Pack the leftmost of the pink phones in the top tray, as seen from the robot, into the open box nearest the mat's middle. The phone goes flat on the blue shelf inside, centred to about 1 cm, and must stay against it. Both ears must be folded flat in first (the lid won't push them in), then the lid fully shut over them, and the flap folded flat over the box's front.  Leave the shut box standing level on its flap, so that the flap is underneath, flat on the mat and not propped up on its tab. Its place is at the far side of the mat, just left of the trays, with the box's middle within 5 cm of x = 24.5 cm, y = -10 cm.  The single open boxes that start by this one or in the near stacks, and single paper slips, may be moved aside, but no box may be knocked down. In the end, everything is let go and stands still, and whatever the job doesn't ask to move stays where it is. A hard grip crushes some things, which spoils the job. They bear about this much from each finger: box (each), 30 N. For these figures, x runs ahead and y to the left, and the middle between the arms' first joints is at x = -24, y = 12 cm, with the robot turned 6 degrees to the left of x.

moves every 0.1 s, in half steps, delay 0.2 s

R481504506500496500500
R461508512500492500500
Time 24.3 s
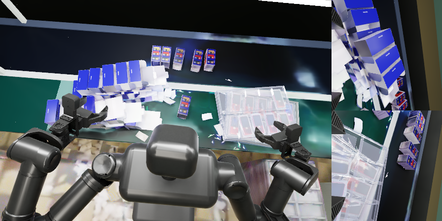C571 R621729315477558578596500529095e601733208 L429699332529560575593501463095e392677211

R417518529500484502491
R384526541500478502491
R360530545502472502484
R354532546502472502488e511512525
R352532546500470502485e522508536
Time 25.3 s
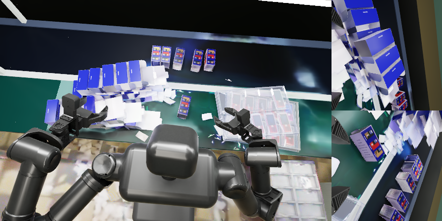C571 R568741333450556566580499561068e606739223 L429699332529560575593501463095e392677211

R368542506500470502488
R367542498500468504492
R370544490498468504490
R372546486498468502493
R375546477500468502491
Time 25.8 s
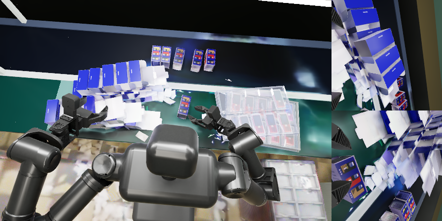C571 R534750336433554551561500580052e611739238 L429699332529560575593501463095e392677211

R376548469500468502494
R379552463500468502491
R379550463500468504493
R379550461498468504490
R379550463498468502493
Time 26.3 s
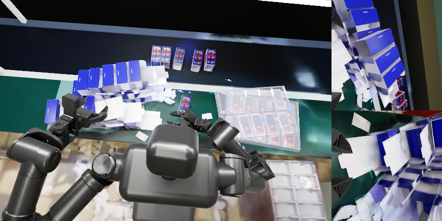C571 R504761330421552532537499593040e609743254 L429699332529560575593501463095e392677211

R390544466500472502490
R402540470500476502493
R433530477500482502495
R458520486500488500500
R481510496
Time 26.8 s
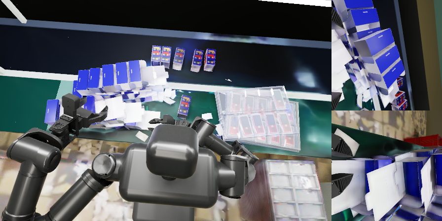C571 R477771321414550512514500599028e598749266 L429699332529560575593501463095e392677211

R492502499
hold
hold
R492506501
R482512502
R464520502
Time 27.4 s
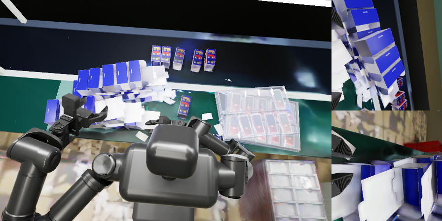C571 R473773320414550509510500599027e595750269 L429699332529560575593501463095e392677211

R452526505
R450530503500500500495
R452530505500500500495
R460524502500500500490
R468520503500500500491
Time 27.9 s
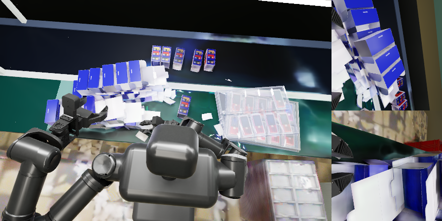C571 R463779321414550509510500599025e587752271 L429699332529560575593501463095e392677211

R478514502500500500491
R484510502500500500495
R492504501500500500493
R496502500500500500494
R498500500500500500495
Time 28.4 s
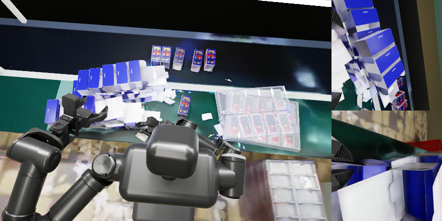C571 R457782322414550509510500599013e582754272 L429699332529560575593501463095e392677211

R498500500500500500495
R498500500500500500495
hold
R508500499
R516500498500502500505
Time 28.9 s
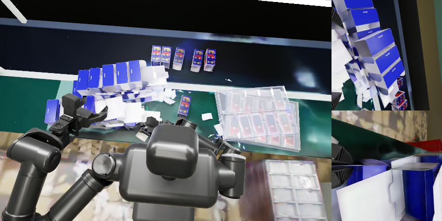C571 R457783322414550509510500599005e582754272 L429699332529560575593501463095e392677211

R534500494500506500500
R546500493500508500500
R557498484500518500500
R562500479500528500500
R563500467498528500500
R567500467498528500500
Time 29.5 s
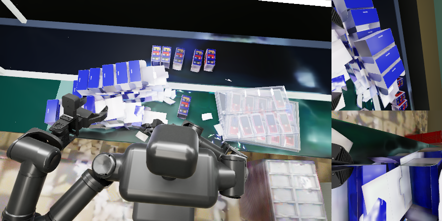C571 R467783320415550518520499598005e589753264 L429699332529560575593501463095e392677211

R567498473498522500500
R568498475498514502500
R561498483500510502500
R555500484500506500500
R537498488
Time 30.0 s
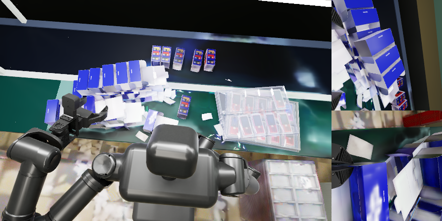C571 R483783314420550534539500592005e600749246 L429699332529560575593501463095e392677211

R523498493500502500500
R510498497
R504498500
hold
hold
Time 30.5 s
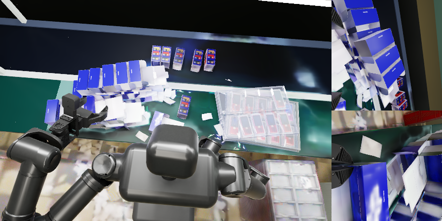C571 R490783312421550535541500591005e606744241 L429699332529560575593501463095e392677211

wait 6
R500498500500500500514
R500498500500500500514
R500500500500500500511
R502504500500500498505
hold
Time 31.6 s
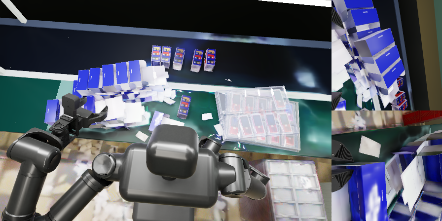C571 R490782312421549535541500591015e607744241 L429699332529560575593501463095e392677211

hold
hold
L514508500499504494500
L530514499499508488500
R519486490500500500506 L564534497497518472500
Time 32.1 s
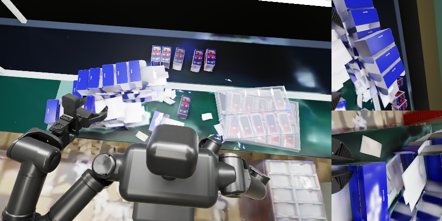C571 R490783312421550535541500591018e607743240 L430699332530559575593500463095e392678211

R540474482500500500507 L590546498498526462500
R564462481500504500511 L610556496495530454494
R575456486500506500508 L616558493495532450494
R594450514498514498511 L616560491495532450492e478574539
R611446538498524496508 L618560491495532450495e477570549
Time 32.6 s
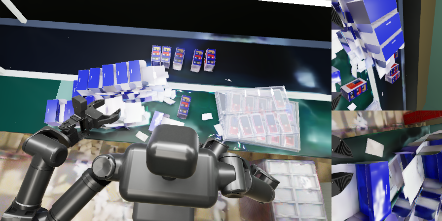C571 R499777309421550536542500591027e615735237 L448708332558548566581475446093e389688215

R623442559499530494512 L614556492493530454495
R625442563497530492508 L608558490490526459500
R630442566497530492512 L592558492489520471495
R630442566497532492508e498462448 L582558491486516481500
R633450558495532490511e484492447 L568556493485510494495
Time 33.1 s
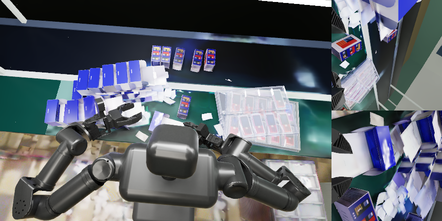C571 R528763320433554551561502579041e628714231 L475722331585523546551448431085e382700229

R633450554493532491508 L557558492484506504500
R632460544487532487511 L546556493484502516500
R635468538484534486508 L537556492483498526500
R636476526480532484505 L527552491484494538500
R634486514474530485500 L517550488483492546500
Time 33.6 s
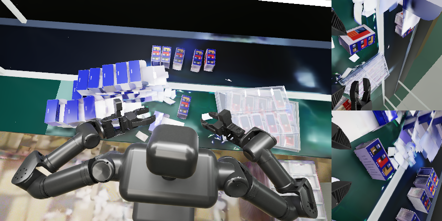C571 R560753331453565559580504559056e628709224 L489737330586532539550441437080e375700250

R635496501468530483500 L507546489482488556495
R636506489462532482500 L499544492483484562495
R635514481458530482500 L499542492483486564494
R632522474456530483500 L499544490481486566500
R620522473458528484500 L499538494484486558500
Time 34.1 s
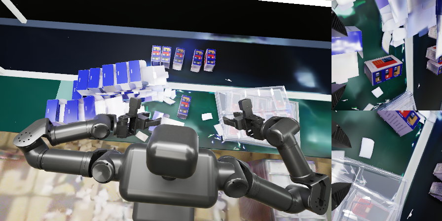C571 R592753330479586546594505535059e634700234 L490752329554574539582463457076e377687283

R606522474462524486500 L502532496487488550500
R574516482473518491500 L502522498490492533500
R547510489483512494500 L506512501494496521500
R521504494492506497500 L502506504499498508500
R506502497 L504500502
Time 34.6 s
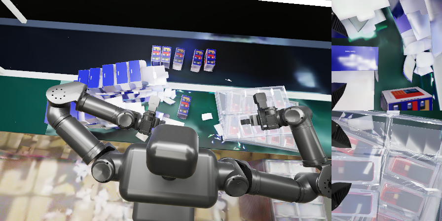C571 R617758324497598520599500515059e637688245 L489760327512594531595498469074e401673319

hold
hold
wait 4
R500510504 L500510500
R503524506 L500518500
R502542504500502500500 L496538498
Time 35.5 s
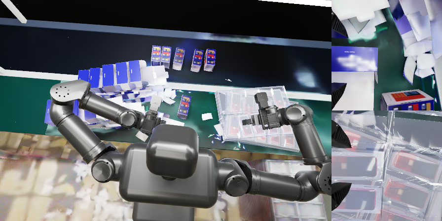C571 R619759324498598517599500513059e637687247 L489761327510594532595500470074e404673321

R498552502 L496552498
R496550498498500502495 L494558497
R497546494498500500495 L496556496
R498532496 L496542496
R495522494 L496530496
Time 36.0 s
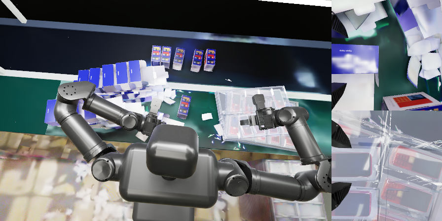C571 R620768326498598518599500511057e637688247 L490770328511594532595499469074e406678323

R498510498 L498514498
R498504496 L498506498
R498502498500498500486 L498504500500500502474
R498502498500498500486 L498504500500500502474
R498502498500500502489 L498502500500500502479
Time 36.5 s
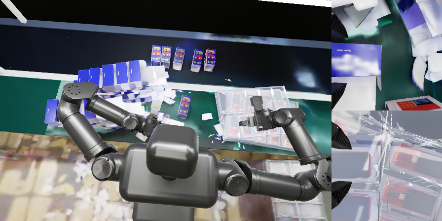C571 R620772325499598518599499511054e637688247 L489775327511594532595499470072e407681324

R500502498500500502494 L498502500500500500492
R500502498500500500494 L498502500500500500494
R500502498498500500494 L498502500500500500493e504492502
R500502498498500500504 L498500500498500500493
R500490498 L500492500
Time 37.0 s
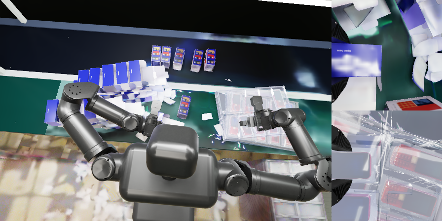C571 R619772325498598518599500512047e637688247 L489775327510594532595500470055e407681324

R500480498 L500484500500500498490
R500454504 L502464500499500494490
R503432508 L506446499499500490504
R477422515504502504500 L512436503498500486500
R454422521505506508500 L515436504498500486490
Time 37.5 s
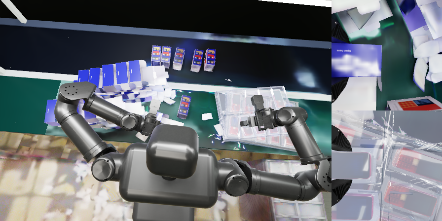C571 R619767324498599516599501512047e637687248 L488771326511595529595498470055e404678322

R418426527503508514500 L525442505498502482490
R395432533502510518500 L532446503498502478504e467498469
R383436531502508520500 L536454502495500474500e469508471
R380436529502508518500 L542458501493500473490
R386442524502506518500 L542462501493500473490
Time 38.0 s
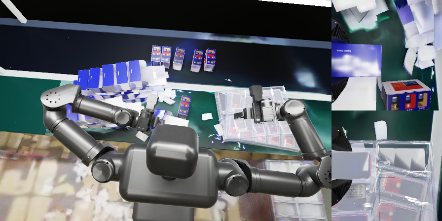C571 R600748330487597518599513505047e637684252 L493759326526593525594482470055e396674315

R390448522502504518500 L543462503495500472504
R403464513502502516500 L545468505495498472500
R408476504502500516500 L549474505493496473490
R419494493500496514500 L553484508495492470490
R426506486498494514500 L555490510495490468504
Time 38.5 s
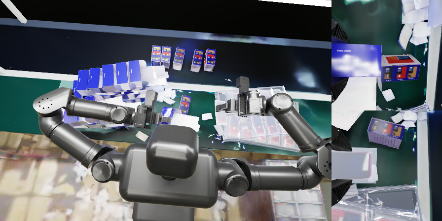C571 R572737334472594520596529499047e637679260 L504751326547586520587459473055e392676311

R440514484495494513500 L559500506495488468500
R450514483497494508500 L563506507495488470490
R462512486497496506500 L567508505495488468490
R477508492498496504500 L563514505493486469504e529566525
R490504497 L563516505493484469500e533574525
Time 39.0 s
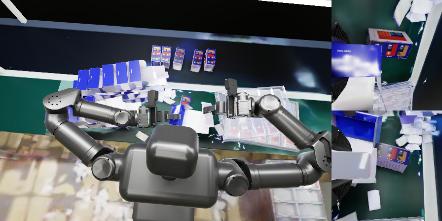C571 R556738331461590517592540502047e636677264 L519749329567571523574435483055e395684315

R496500498 L565512507495484468490
L565510507495486468490
L565510509493486469504
L557508510495488472500
L551506509497488474490
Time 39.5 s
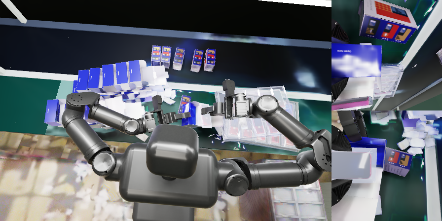C571 R554739331459590516591541503047e636677264 L534753332580551530555417496055e404700321

L535504506498492482490
L524500501499496490504
L513492505499498494500
L508490503500500496490e502510496
L502492504
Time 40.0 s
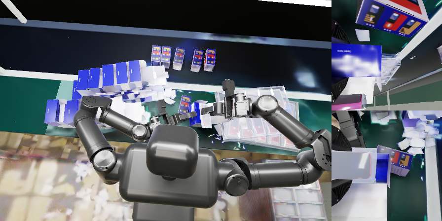C571 R554739331459590516591541503047e636677265 L543755333585540535542409502055e412712322

L501492506502498498504
L502492504
L502494502502500498490
L502494500
L502496502500500500504
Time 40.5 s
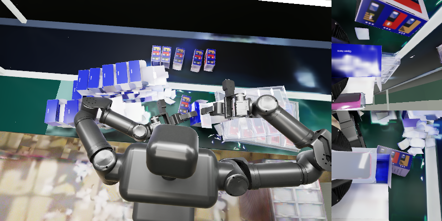C571 R554739331459590516591541503047e636677265 L544755333585539535541409502055e412713322

hold
L500496502502500500490
hold
L500502500500500500504
hold
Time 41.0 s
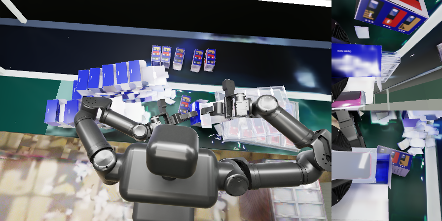C571 R554739331459590516591541503047e636677265 L544754333585538535541409501055e412713322

L500502498500500500490
R503502506500502500500
R503504512 L500502498500500500504
R505506524500506502500
R508510533500508504500 L500502500500500500490
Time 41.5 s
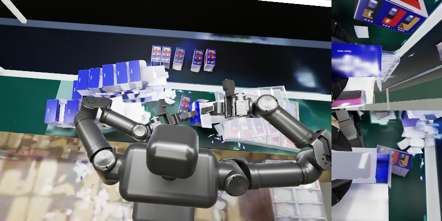C571 R554739331459590516591541503047e636677265 L544754334585538536541409501055e413713322

R505520530500508502500
R502530522 L500500500500500500504
R493538507
R490542501 L500500500500500500490
R487536495
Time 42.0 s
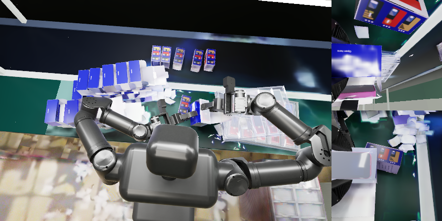C571 R555743338459589519591542499047e635677268 L544754333585538536541409501055e413713322

R487528495 L500500500500500500504
R491520495
R495514494 L500500500500500500490
R498508496
R498504496 L502498500500500500504
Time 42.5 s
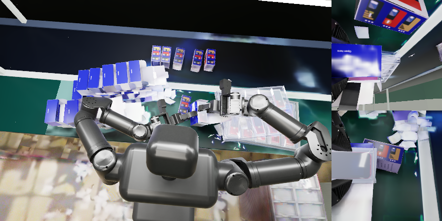C571 R553749338459589519591542499047e635677270 L544755333585538536541409501055e413713322

R498504496500500502514
R498504496500500502508 L502498500500500500490
R500504496498500500506 L500498500
L500498500500500500504
R508484503
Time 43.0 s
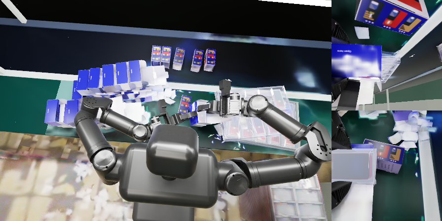C571 R552750338458589519590543499055e635677270 L544755333585539535541409501055e413713322

R517466504 L498498502500500500490
R523450530504504500461
R525446550504504500461 L500498502500500500504
R521456546504504500460
R516468536504502500471 L500500500500500500490
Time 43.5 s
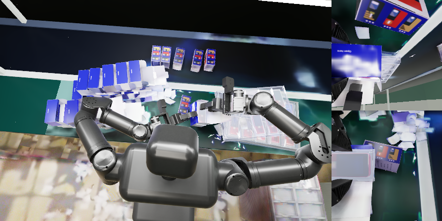C571 R555744340459589518590542498038e635676270 L544754333585539535541409501055e413713322

R508484517502500500484
R503492510502500500495 L500500500500500500504
R498496502
R498496502 L500500500500500500490
hold
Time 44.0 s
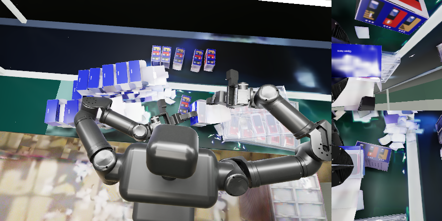C571 R558739346459589520591542497000e634674272 L544754333585539535541409501055e413713322

L500500500500500500504
hold
L500500500500500500490
hold
L500500500500500500504
